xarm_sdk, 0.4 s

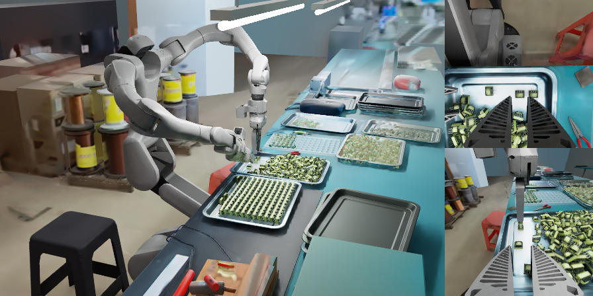R 423 113 64, 1 84 -54, 100 -1 1, 38. L 425 254 66, 0 0 -100, 1 100 0, 31. Camera 945 -1674 800, -31 88 -34, 94 34 0
right.set_servo_cartesian([422.5, 113.2, 63.7, 179.0, -57.2, 90.4])
right.set_gripper_position(272)
left.set_servo_cartesian([424.6, 253.6, 65.7, 179.9, 0.1, 179.2])
left.set_gripper_position(217)

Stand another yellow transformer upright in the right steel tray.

right.set_servo_cartesian([416.0, 138.5, 50.9, 180.7, -57.2, 89.2])
right.set_gripper_position(281)
left.set_servo_cartesian([424.8, 253.7, 65.7, 179.9, 0.1, 179.2])
